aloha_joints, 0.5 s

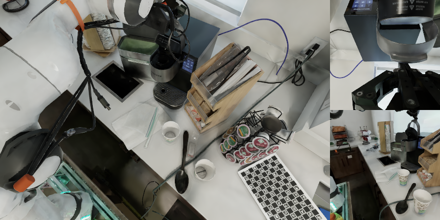R joints 1 17 6 -73 -4 127 2, 789 63 760, 60 3 -80, -6 100 0, 0. Camera 298 -288 1166, 35 28 -89, 63 -77 0
[0.009, 0.301, 0.100, -1.269, -0.073, 2.225, 0.039, 0.00]

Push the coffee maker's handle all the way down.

[-0.014, 0.023, 0.104, -1.705, -0.007, 2.219, -0.021, 0.00]
